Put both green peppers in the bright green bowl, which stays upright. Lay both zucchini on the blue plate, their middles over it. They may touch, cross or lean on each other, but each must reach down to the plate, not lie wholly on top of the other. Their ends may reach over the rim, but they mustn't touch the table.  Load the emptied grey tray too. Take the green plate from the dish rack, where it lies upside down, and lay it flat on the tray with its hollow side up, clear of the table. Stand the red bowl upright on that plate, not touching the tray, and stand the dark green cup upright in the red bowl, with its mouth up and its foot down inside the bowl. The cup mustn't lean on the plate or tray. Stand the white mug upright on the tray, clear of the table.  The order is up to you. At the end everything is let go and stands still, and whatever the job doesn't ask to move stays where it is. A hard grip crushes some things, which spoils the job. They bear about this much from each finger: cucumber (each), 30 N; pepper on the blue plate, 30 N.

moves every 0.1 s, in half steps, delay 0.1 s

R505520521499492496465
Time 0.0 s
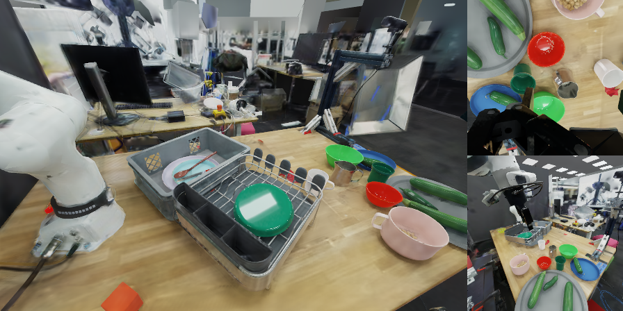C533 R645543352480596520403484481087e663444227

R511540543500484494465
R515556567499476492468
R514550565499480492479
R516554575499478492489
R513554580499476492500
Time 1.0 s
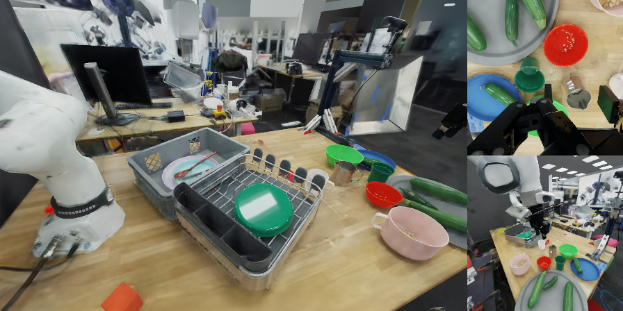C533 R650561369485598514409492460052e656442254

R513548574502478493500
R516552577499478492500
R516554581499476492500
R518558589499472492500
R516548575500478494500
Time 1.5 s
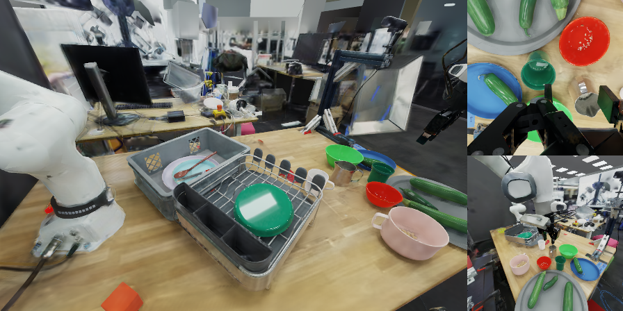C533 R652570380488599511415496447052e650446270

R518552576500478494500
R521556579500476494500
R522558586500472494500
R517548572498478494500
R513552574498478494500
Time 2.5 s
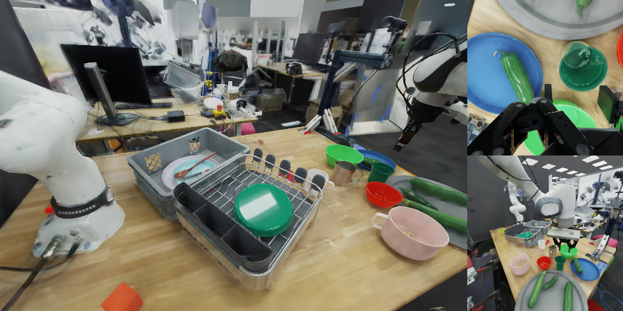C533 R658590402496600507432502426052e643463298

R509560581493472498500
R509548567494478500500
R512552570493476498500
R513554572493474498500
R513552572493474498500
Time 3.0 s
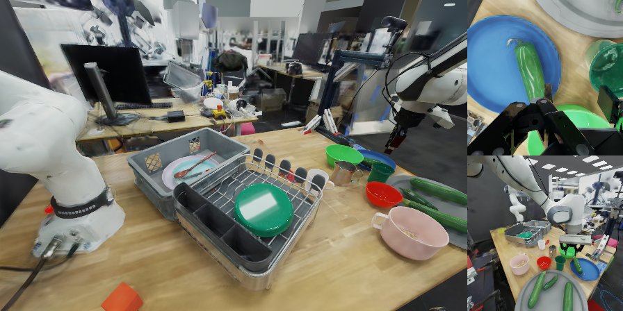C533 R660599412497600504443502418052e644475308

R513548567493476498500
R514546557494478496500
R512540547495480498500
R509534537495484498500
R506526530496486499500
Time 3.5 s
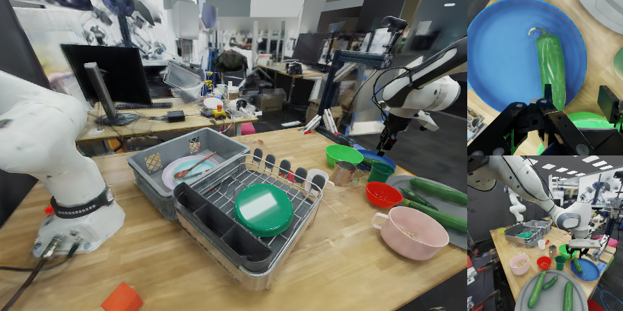C533 R662607421499600502452501412052e645486315

R507520525496488499500
R505516521496488499500
R507514519496488499500
R506514517496490499500
R505514515496490499500
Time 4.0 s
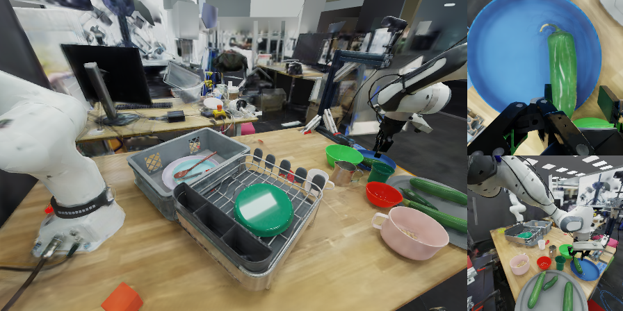C533 R662611424500600501456501410052e646491318

R504510511496492499500
R503506508496492501500
R502502506496494501500
R501498504496494501500
R503496503
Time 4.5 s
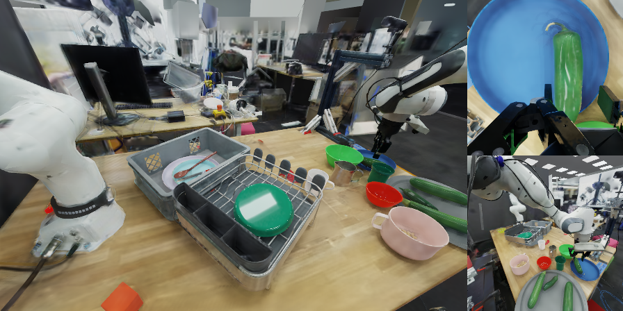C533 R662613425500600500458500409052e646494319

R501496502
R503498501
hold
hold
hold
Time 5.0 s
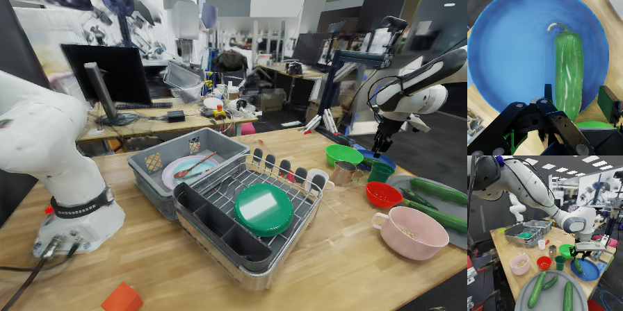C533 R663612425500600499460499408052e647494319

hold
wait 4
R502522499500496500500
R502540499500492500500
R504554499500490500500
R505552502500490500500
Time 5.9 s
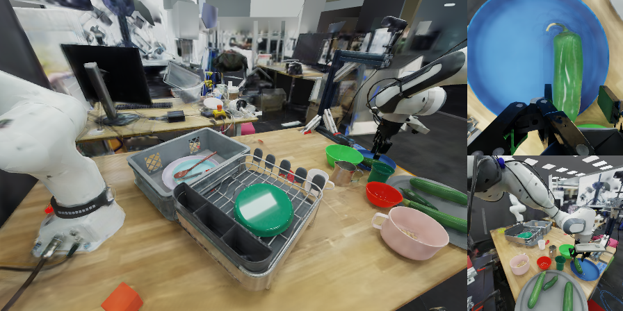C533 R663616424499600497463497407052e647496320

R505546509503494501500
R505536513
R503530516506498500500
R503526516506498500500
R503524514506500500500
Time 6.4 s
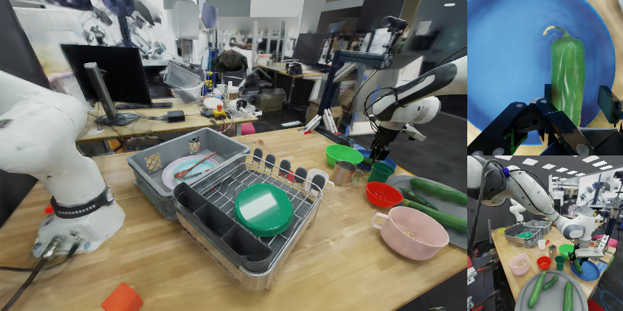C533 R663623423499600496465496406052e648501321

R503524514506500500500
R503520514506500500500
R503518514506500500500
R503516514506500500500
R503512514506500500500
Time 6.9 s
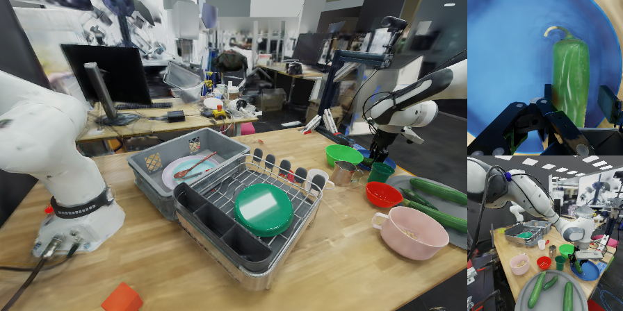C533 R663626423499600495465495406052e648503322

R503510514506500500500
R503506514506500500500
R502506512506500500500
R502504512506500500500
R502504512506500500500
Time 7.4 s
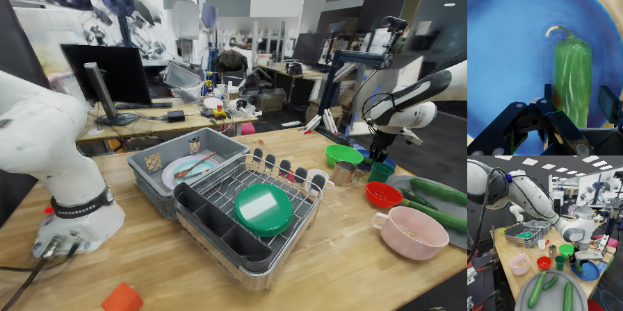C533 R663626424499600496465496406052e649504322

R501504508504500501479
R501504504504500501479
R501502502502500499482
R500500500500500500493
hold
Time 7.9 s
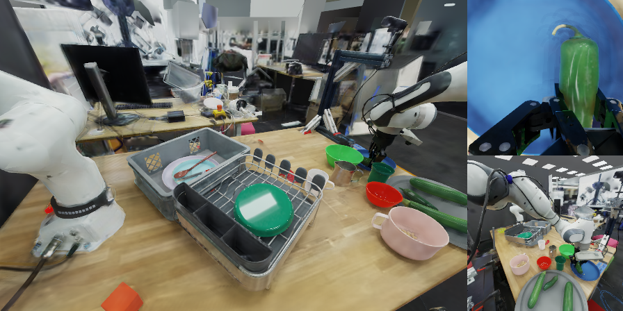C533 R663627425499600498465498406032e649504322

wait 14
R499500498500500500504
hold
hold
hold
hold
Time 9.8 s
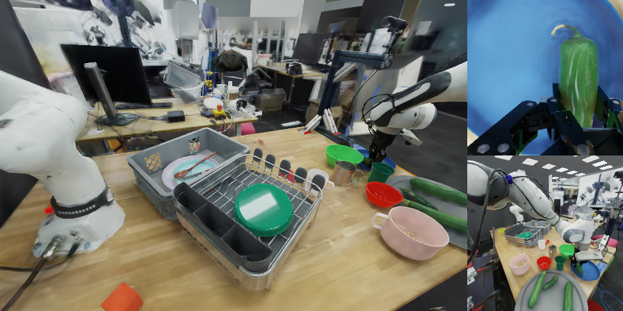C533 R663627425499600498465498406036e649504322

hold
hold
hold
hold
hold
R499500498500500500495
R499500498500500500495
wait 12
R510476503
R519454506
R522420507500502500500
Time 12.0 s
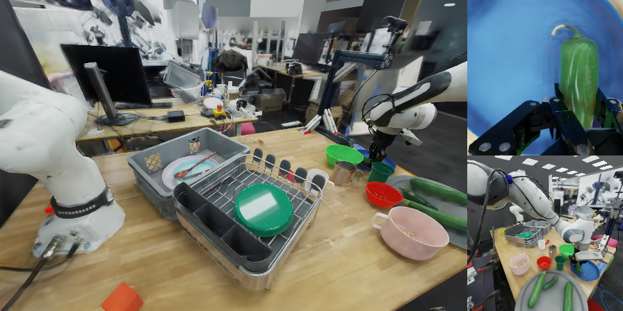C533 R663626425499600498466498406032e649503322

R522392509501504502500
R518406504
R514432497
R510464492
R509488490
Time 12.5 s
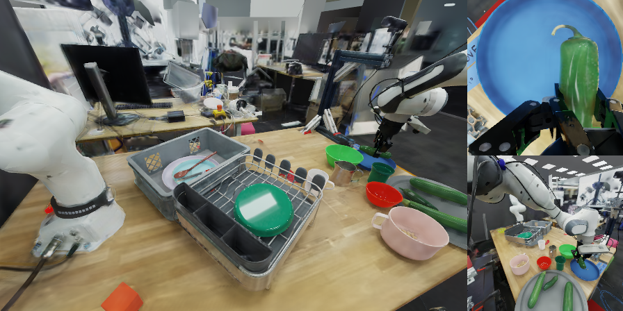C533 R665613427498600501464500407032e650497320

R508496493
R507494495
R506490500
R507490502
R506490504
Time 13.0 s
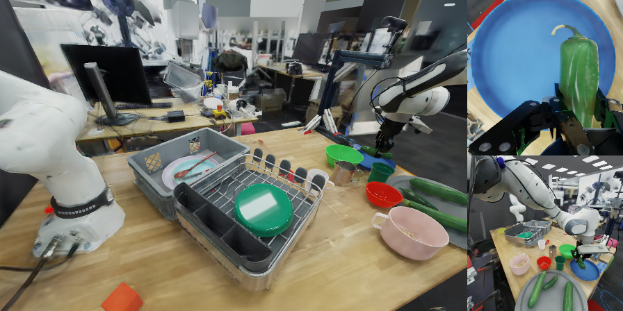C533 R666613426498600499464498407032e650496320

R505492507
R502496506
R500500506
R499504504
R499504504
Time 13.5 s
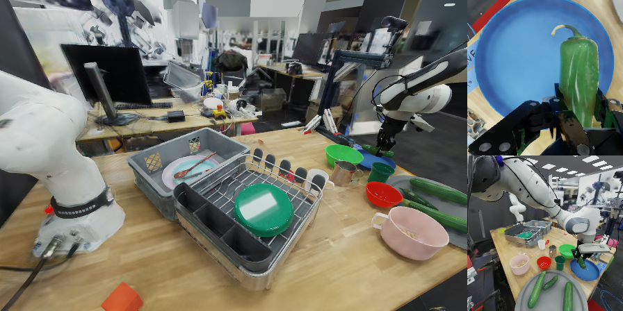C533 R666612426498600499464498407032e650495320

R499504504
R499506504
R499506503
R499506503
R499506503
R499504503
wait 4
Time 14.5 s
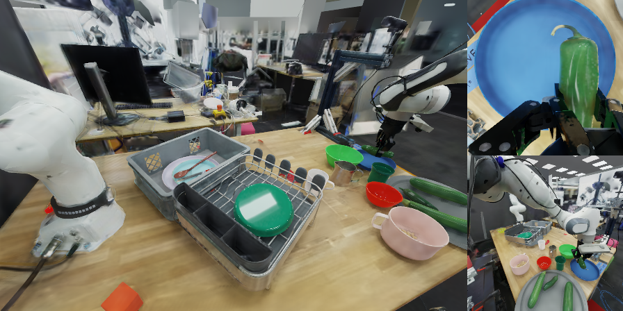C533 R666612427498600499464498407032e649496320

hold
R484476502
R467454503
R439450502
R416452498500504500500
R402460494
R424474489
R427484485
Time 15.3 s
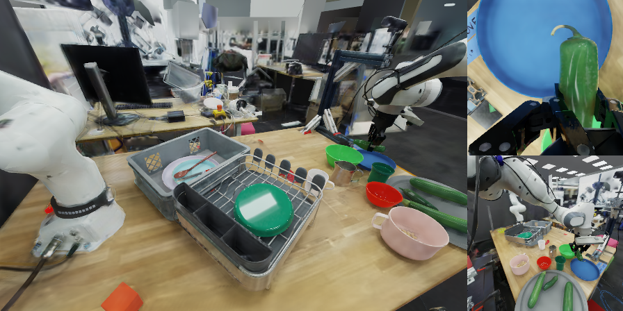C533 R652606430498600501464500407032e645494319

R427488485
R419490486
R432490488
R429504491
R430518493498504501500
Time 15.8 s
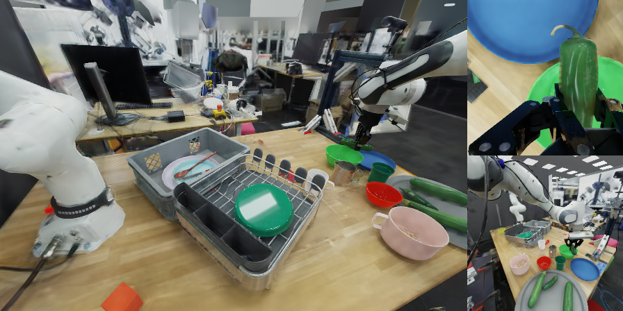C533 R639606429499600500463500407032e639494318

R441524495
R457540498
R475550500
R487554505
R492550507
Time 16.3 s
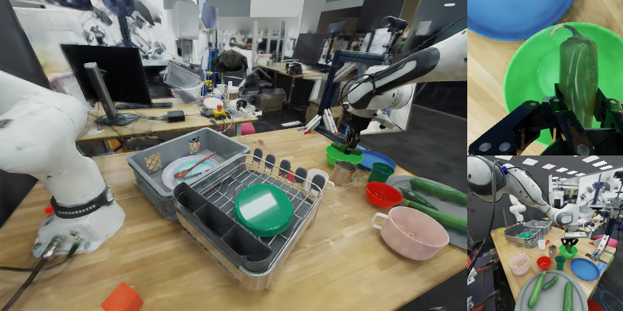C533 R631612427499600498463498407032e636497319

R493538511
R492530513
R494524513505502502500
R494522513505502502500
R496522512505502502500
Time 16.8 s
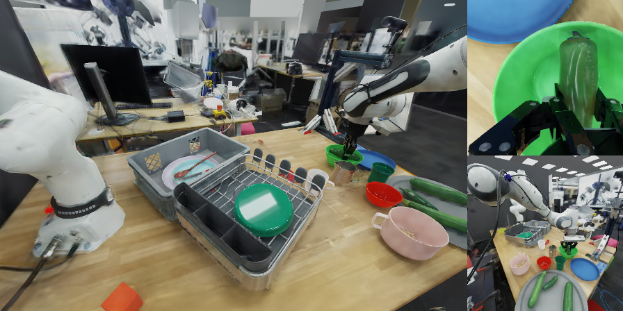C533 R631618427500600497463497407032e636502320

R496522512505502502500
R496522512505502502500
R495518510505502502500
R495512510505502502500
R495506510505502502500
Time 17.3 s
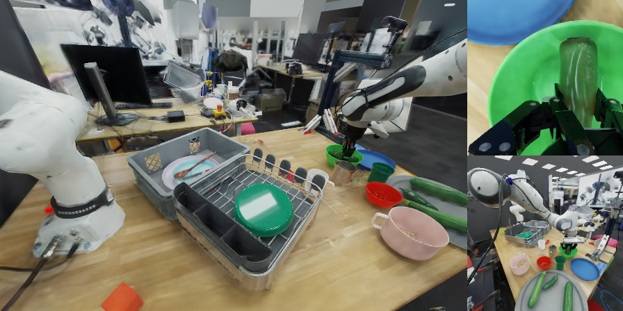C533 R631621427500600497463498407032e636504321

R495504510505502502500
R495502510505502502500
R496504508
R499502504
hold
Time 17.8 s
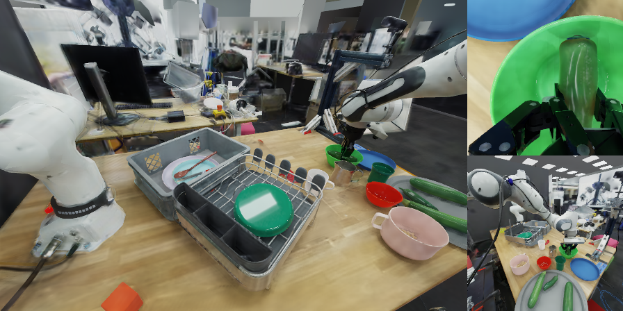C533 R630622428499600499462499408032e636504321

hold
hold
hold
hold
R499500498500500500510
R499500498500500500510
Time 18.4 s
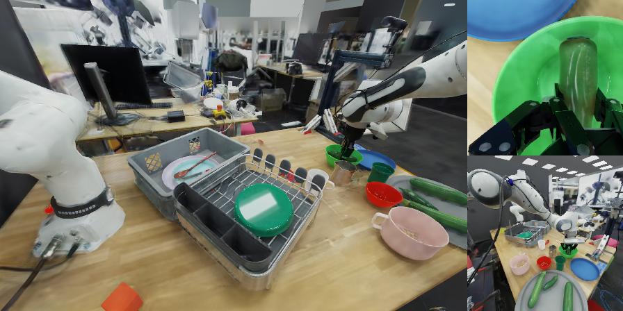C533 R630622429499600500462499408034e636504321

R499500498500500500508
hold
hold
hold
hold
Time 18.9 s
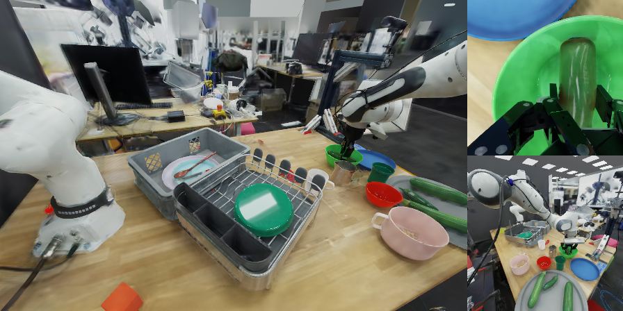C533 R630622429499600500462499408042e636503321

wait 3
R501472497
R501442497
R505414490500502500500
R510394480501506502500
R524400447499508503516
R537416419497510503516
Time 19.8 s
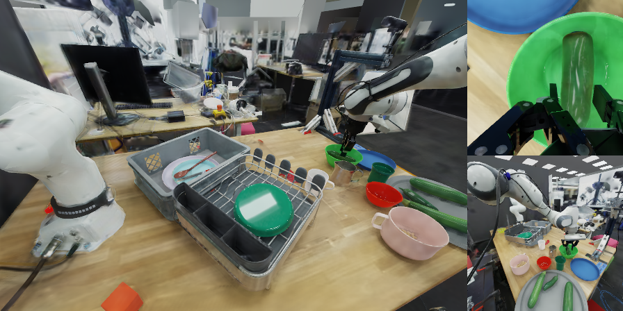C533 R630611431498600503460502408045e637497319

R541438411496510501513
R546460401497510503500
R548476396499510503500
R552484388499510504500
R542486409499508504500
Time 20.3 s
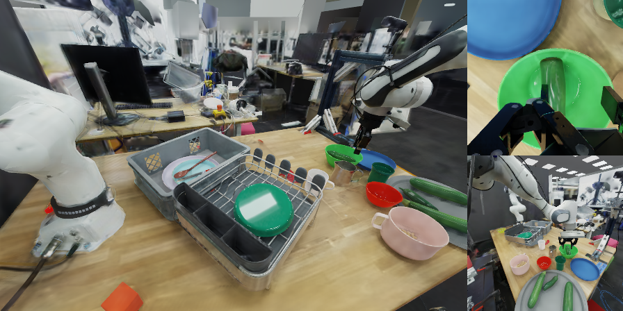C533 R638605418498600503455501411058e639482312

R542486407502508506500
R542484407503508508500
R545486399503510508500
R539486417503506508500
R540484416503506508500
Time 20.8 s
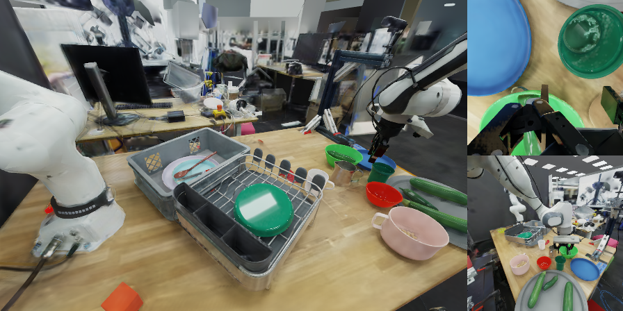C533 R645606404497600503450501414058e642472306

R542484413503506508500
R545486406503508509500
R537484424503506508500
R538484421503506508500
R539484418505508509500
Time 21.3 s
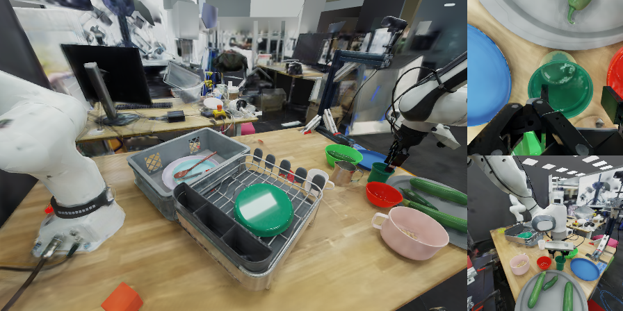C533 R652606391495600504446501416058e645465300

R543486411505508509500
R536486426505506507500
R537484424505506507500
R536482422505508509500
R540484414505508509500
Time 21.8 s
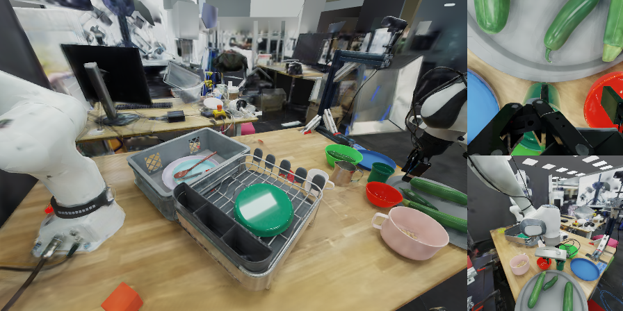C533 R660607378494600506442501419058e649460294

R535484431505506509500
R536484428505506507500
R537484425505508507500
R543486417505508509500
R534484433506506506500
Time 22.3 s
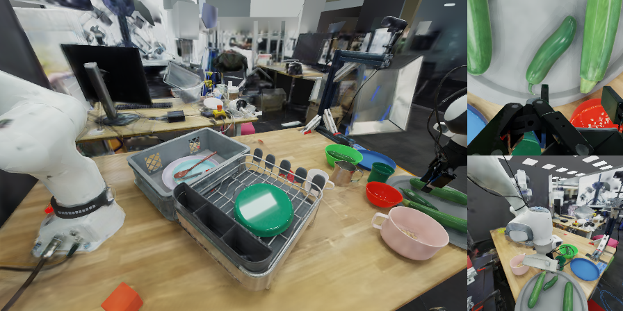C533 R667607364491599507437500422058e653455289

R536486432506506506500
R533486437506506506500
R531488438506506506500
R531488443506506504500
R524486460506504504500
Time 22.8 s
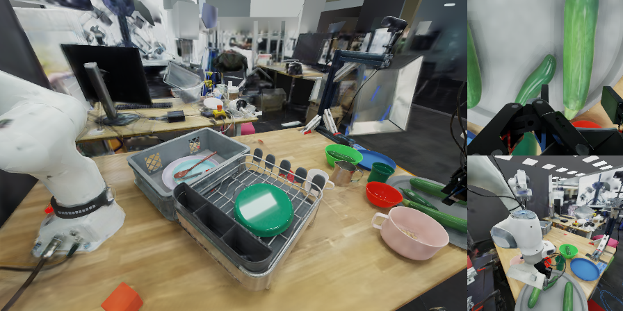C533 R673608352489599509434499425058e656453284

R515494471506504504500
R510502481506504504500
R508506487503502503500
R509510490503502503500
R510512492
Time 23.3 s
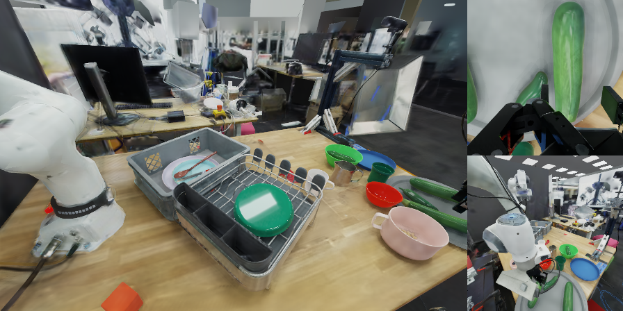C533 R675609347488599509433499426058e658452283

R511514494
R513518493503502501500
R513516493
R512512498
R509508501
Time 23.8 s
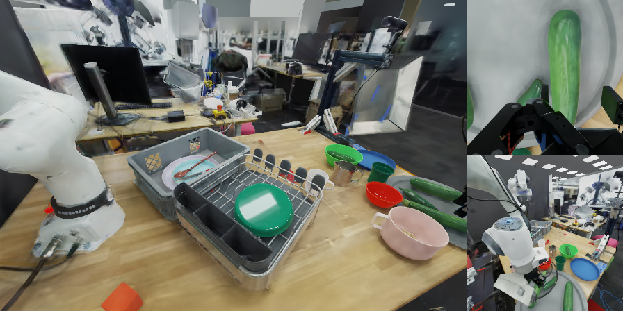C533 R675611345487599510432499427058e659453284

R508502504
R506500506
R506500506
R506500506
R506500506
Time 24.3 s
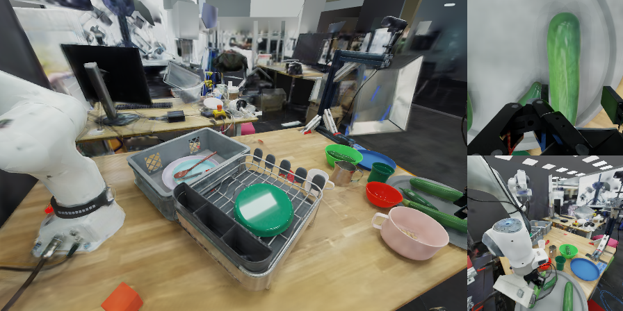C533 R676612345487599510432499427058e659453285

R506500506
R505500507
R501500508
R498500507
R497502503
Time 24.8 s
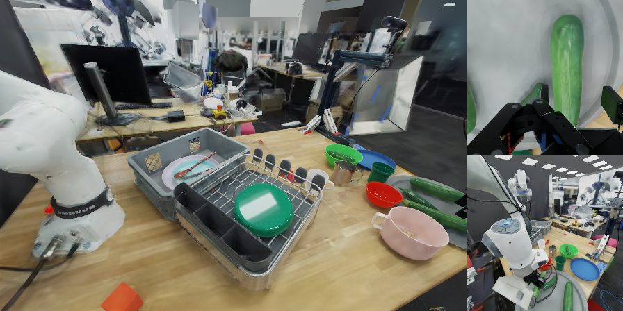C533 R677611346487599511432500427058e659453285

hold
hold
hold
hold
hold
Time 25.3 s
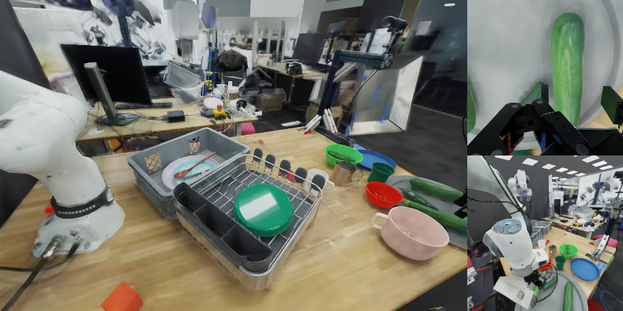C533 R676612346487599511432499427058e660454286

hold
R502522499501494502500
R504542499501488502500
R506556500500486500500
R511550500499488498500
R508548504499492498500
R503540508
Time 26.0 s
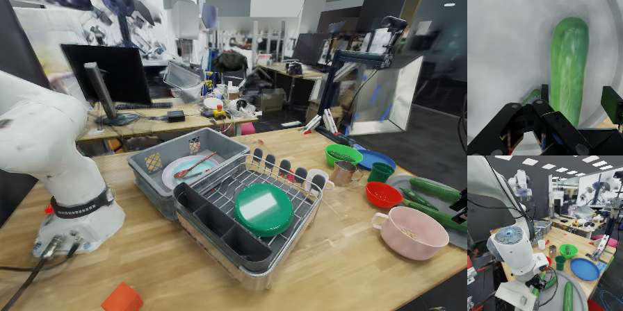C533 R677619345485598510437498423058e663457290

R499534509
R501530508
R500526506
R502524506
R502522506
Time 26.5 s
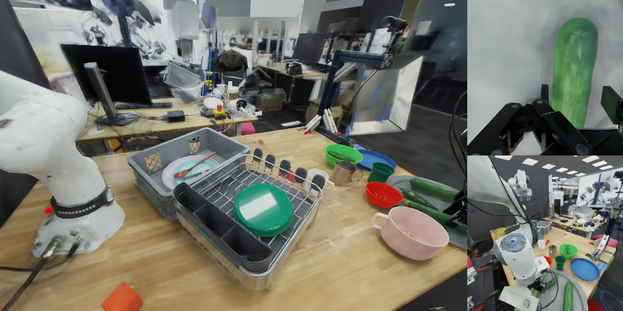C533 R676624346485598510437498422058e666461295

R504518505
R503518503
R503512503
R503508503
R505504502
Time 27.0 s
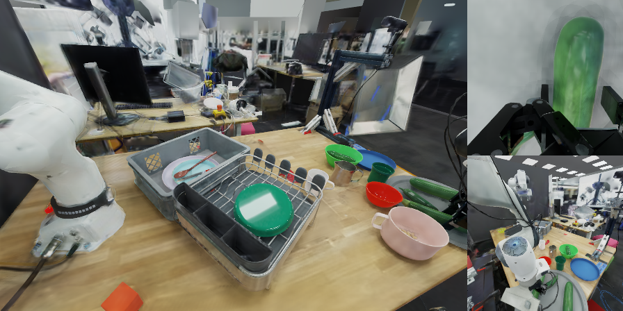C533 R675627346485598510437498422058e667464297

R505500502
R504500501
hold
R502500499500500500477
R502500499500500500477
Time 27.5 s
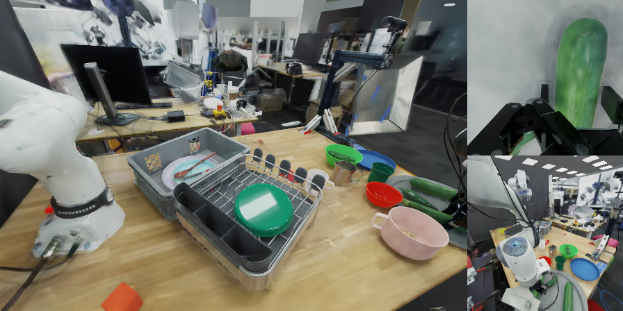C533 R676627347486598510437499422055e667464297

R499500498500500500481
R499500498500500500492
hold
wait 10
R499500498500500500505
R499500498500500500505
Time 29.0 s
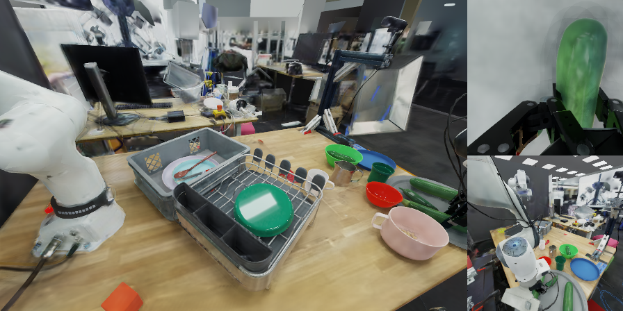C533 R676627347486598510437499422038e668464297

hold
hold
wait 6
R500498500500500500494
R500498500500500500494
hold
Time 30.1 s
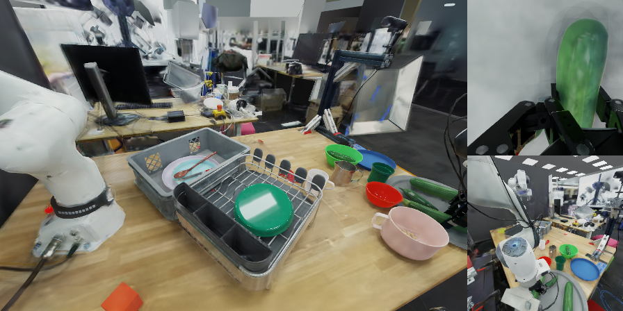C533 R676627347486598510437499422036e667464297

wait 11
R500478500
R500458500
R500424506497502499500
R496394514
R491406512
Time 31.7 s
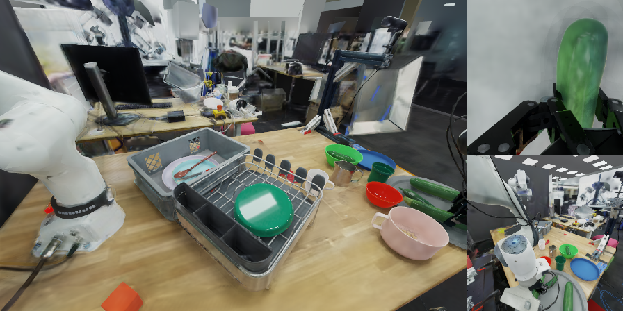C533 R678622347487599510437499422036e665461294

R485428505
R488460496
R495482491
R500494494
R499496498
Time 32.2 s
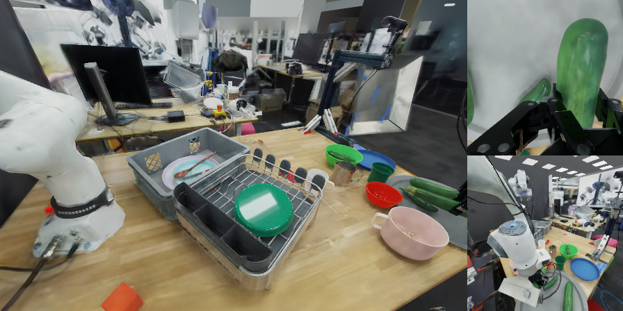C533 R676614348487599510437500422036e660455287

R498494501
R497494503
R498494505
R498494505
R499496503
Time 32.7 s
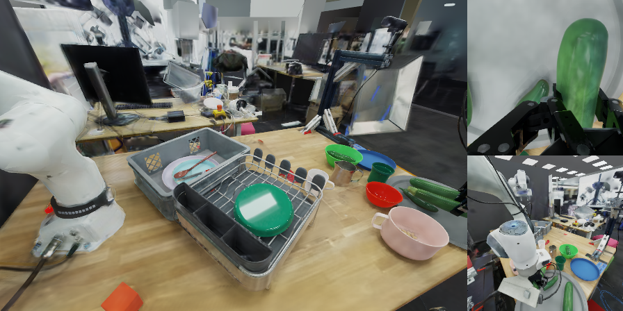C533 R676613348487599509437499423036e659455287

hold
hold
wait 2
R501466510499504498500
R504430522497506497500
R504420547497508497500
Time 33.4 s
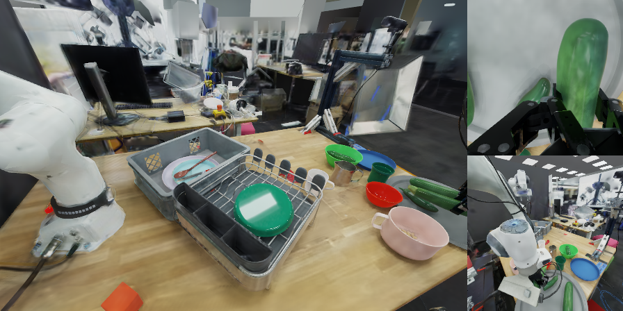C533 R677611349488599508436498423036e659453285

R501420570499508498500
R502436578499506498500
R508464588499506498500
R513488597497506497500
R514504607497506497500
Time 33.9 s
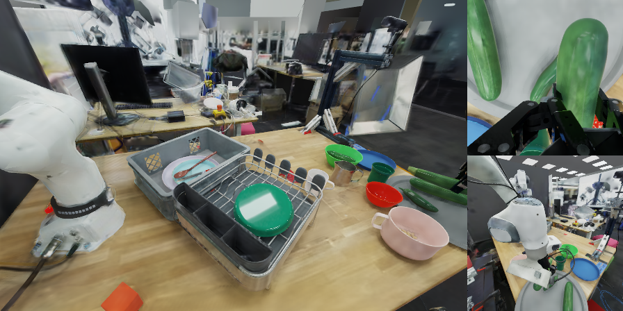C533 R677598360489599508433499426036e656451281

R515516592497506497500
R515528598496504495500
R517534602494504496500
R516536613494504496500
R514534599496504495500
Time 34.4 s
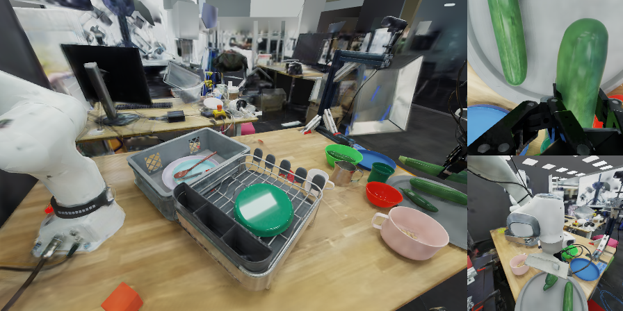C533 R678597374490599507430498428036e655455288

R515536603496504495500
R516540605496504495500
R514540614496504495500
R513538597497504497500
R512540602496504495500
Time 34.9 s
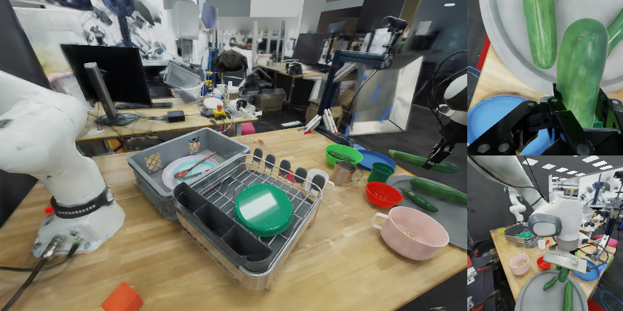C533 R680600390493600506428499431035e655463298

R511542604494504496500
R513542614496504495500
R509540599
R510544602497504497500
R511546604497504497500
